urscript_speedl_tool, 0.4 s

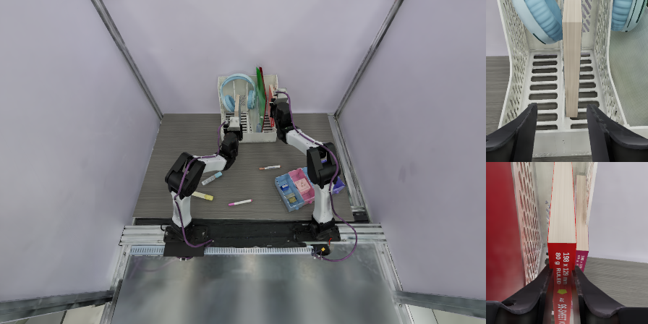R 145 734 776, -7 8 99, 100 -2 8, 15. L -69 785 674, 3 1 100, 100 1 -3, 40. Camera 966, -3 86 50, 100 3 0

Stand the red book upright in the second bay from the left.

speedl(in_tool([0.056, -0.008, -0.125, -0.06, 0.03, 0.00]), a=5) # right
rq_move(255) # right
speedl(in_tool([0.028, -0.012, -0.049, -0.43, -0.02, 0.00]), a=5) # left
rq_move(139) # left
